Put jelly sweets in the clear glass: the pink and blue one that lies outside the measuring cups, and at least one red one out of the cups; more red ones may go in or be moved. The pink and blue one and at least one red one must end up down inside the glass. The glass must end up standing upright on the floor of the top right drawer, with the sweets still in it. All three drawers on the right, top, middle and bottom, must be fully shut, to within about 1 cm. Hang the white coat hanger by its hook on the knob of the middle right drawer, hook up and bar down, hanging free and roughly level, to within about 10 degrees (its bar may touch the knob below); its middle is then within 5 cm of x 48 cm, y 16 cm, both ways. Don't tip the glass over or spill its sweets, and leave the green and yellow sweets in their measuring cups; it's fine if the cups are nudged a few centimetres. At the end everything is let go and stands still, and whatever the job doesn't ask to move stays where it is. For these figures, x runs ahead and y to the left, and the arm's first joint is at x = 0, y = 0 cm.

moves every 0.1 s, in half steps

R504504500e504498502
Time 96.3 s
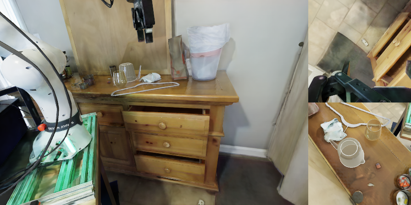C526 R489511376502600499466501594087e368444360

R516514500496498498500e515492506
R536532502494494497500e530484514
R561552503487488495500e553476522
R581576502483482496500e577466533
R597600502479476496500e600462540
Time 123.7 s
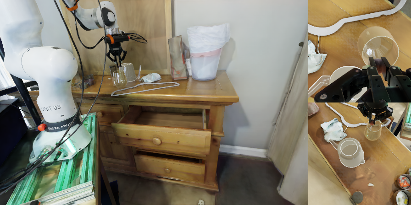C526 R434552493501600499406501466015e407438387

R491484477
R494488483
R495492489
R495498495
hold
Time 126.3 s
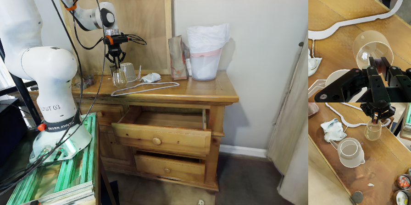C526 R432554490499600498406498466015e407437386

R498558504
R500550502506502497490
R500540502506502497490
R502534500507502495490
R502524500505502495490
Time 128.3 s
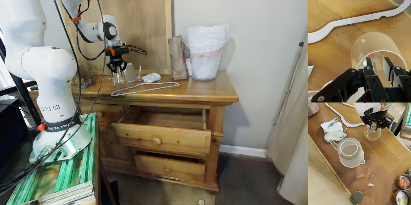C526 R432568491499600500406499467024e409439393

R503494496
R502494498
hold
hold
hold
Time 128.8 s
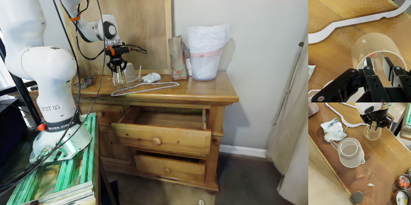C526 R432567490500600500406500467024e409439391

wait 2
R500476500
R500450500
R498416500
R494390501
R474396519493498509500
R452412536490498517500
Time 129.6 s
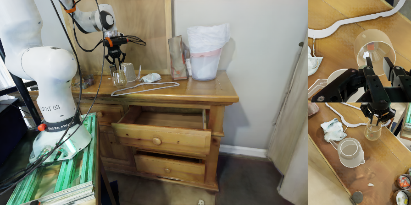C526 R432553491501600500406501467024e406437386

R440436550487496524500
R425468562483500526512
R418494568481502525512
R412514575479506523509
R407530576476512519500
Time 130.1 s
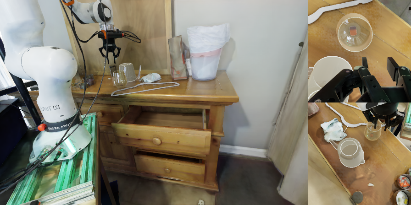C526 R421546497493600494406491468036e407438390

R407538576474516517500
R404542574474518515500
R427532559479514513500
R427532559479514513500
R424532558479516511500
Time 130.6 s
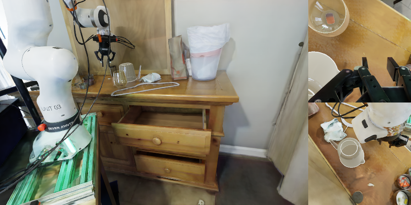C526 R407552507487598483404483479036e409444406

R415534561477518511500
R426528553481514510500
R422532554481516506500
R420534552480518504500
R410536555478522503500
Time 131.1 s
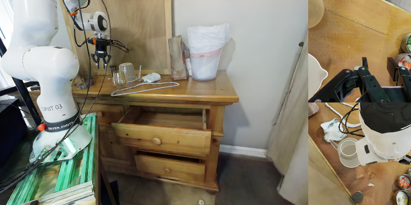C526 R395557514484596476402481492036e409451417

R425530545482516502500
R423534546484518498500
R423536546483520494500
R419536546483522490500
R430534541485516492500
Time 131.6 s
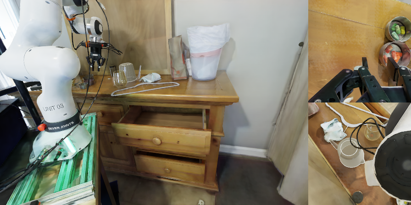C526 R381562520483594471401484506036e407458426

R438534536487514492500
R450532532489514491500
R457528529489514489500
R461524525489510491500
R466522522491508491500
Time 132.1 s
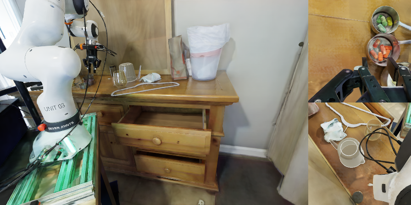C526 R372565524485594469402490515036e403464432

R472522520491506493500
R478520517491506493500
R480520515491504495500
R482520514491504495500
R480520515493504493500
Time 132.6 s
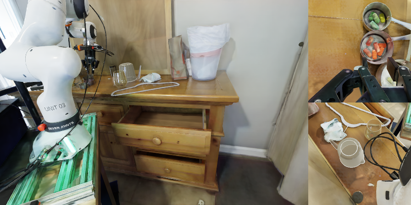C526 R368567526486594468402492520036e401467435

R483518512493502495500
R489516509493500495500
R493514507494500497500
R497514506494500497500
R498512504494498497500
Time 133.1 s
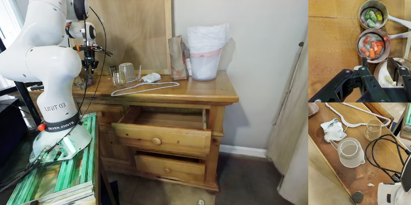C526 R367567526487594468402494521036e400469436

R497512504494498497500
R495512507
R495508509
R497502506
R500496504
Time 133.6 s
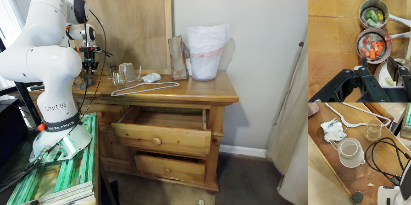C526 R366569527489593465402496520036e398472438

R502494502
R502494500
R500496498
R500498496
R499500494
R499500494
R499500494
R499500494
R499500494
R495506489500494502500
R492512483500488502500
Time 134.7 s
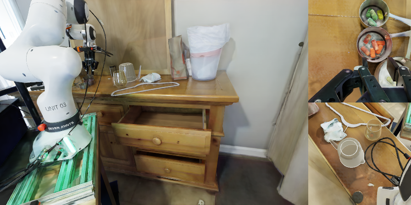C526 R366569527489593465402496520036e398472439

R487516477502482502482
R485518476502478502482
R490512485504482500485
R493510489506482499495
R495510493508484499500
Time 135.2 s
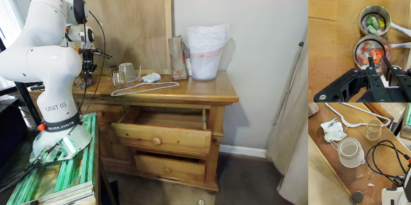C526 R364572523491592462401495512018e398472438

R497510492508484499500
R497512490508484499500
R497512490508482497500
R495512491508482497500
R495508493508484497500
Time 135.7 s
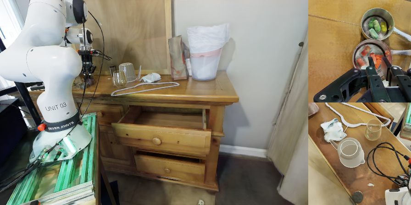C526 R363575521494592462400495504018e397471438

R498504498508488499500
R500500502508492499500
R502498504508494499500
R503498506508494499500
R503498506508494499500
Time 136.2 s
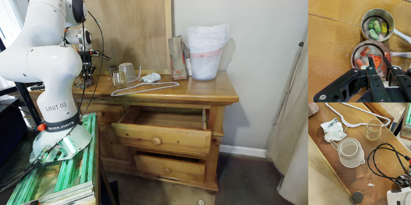C526 R362575520495593463400495501018e397470437

R502498504506496499500
hold
hold
hold
hold
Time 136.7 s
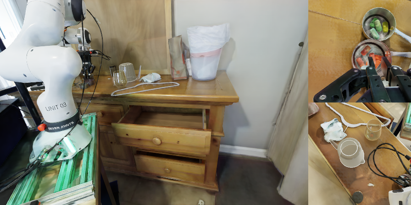C526 R363575521496593465400495499018e397469436

hold
hold
R500514496
R499528492
R499538488
R496542486
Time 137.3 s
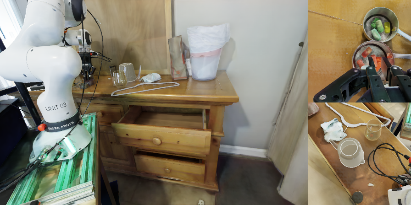C526 R363578519496593465400495500018e397469436

R497536490
R498530496
R498524500
R498520504
R499516506
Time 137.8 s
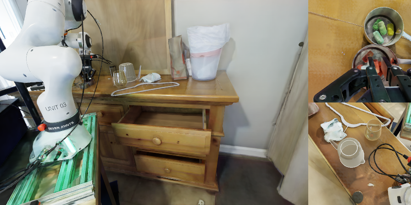C526 R363581518496594465400495499018e397469436

R497512506
R497512506
R497510506
R497510506500500500490
R497508506500500500490
R497504506500500500492
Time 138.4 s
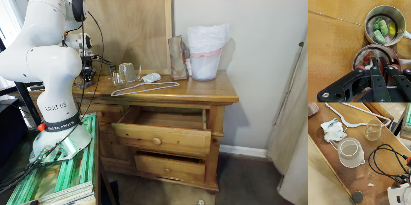C526 R363583518496594465400495499007e397470437

R497500506
R497500506
R499500506
hold
hold
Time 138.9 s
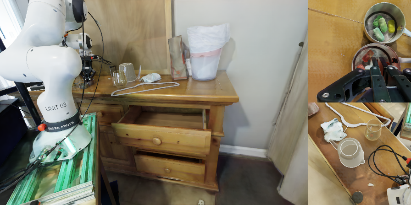C526 R362583519495594465400495499008e397470437

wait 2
R500498496
R500498496
R500490496
R500482498
R500464504
R503450510
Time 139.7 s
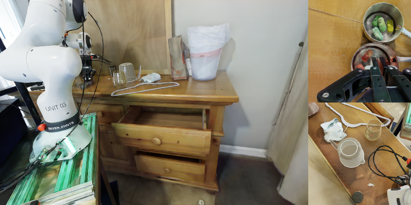C526 R362581519495594465400495499008e397471437

R504436516
R506428517
R505444511
R505462505
R504478498
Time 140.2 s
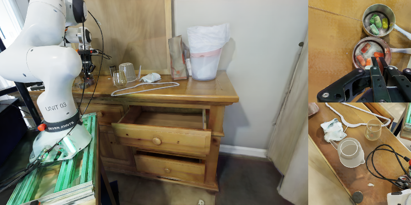C526 R363573523495594465400495499008e397470437

R501486494
R501488492
R501488494
R501490494
R503490496
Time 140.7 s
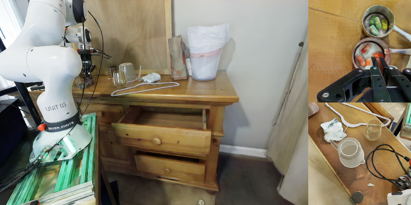C526 R363573523496593465400495499008e397470437

R503492496
R502492496
R502496496
R502500496
R502502496
